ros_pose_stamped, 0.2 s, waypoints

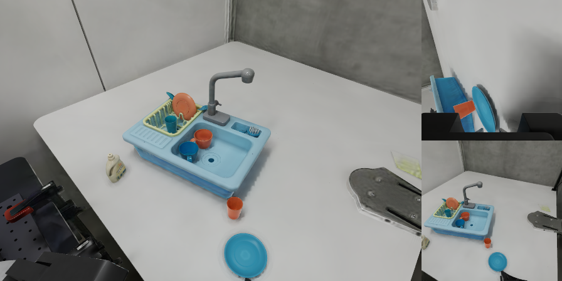R 365 -346 30, 77 37 -52, -52 -11 -85, 22. Camera 214 -394 568, 53 51 -68, 70 -72 0
pose: {position: {x: 0.3645, y: -0.3457, z: 0.0302}, orientation: {x: -0.708, y: 0.509, z: -0.236, w: 0.429}}
gripper: {position: 0.0217}

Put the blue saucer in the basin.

pose: {position: {x: 0.3727, y: -0.3366, z: 0.0168}, orientation: {x: -0.733, y: 0.508, z: -0.218, w: 0.397}}
gripper: {position: 0.0215}
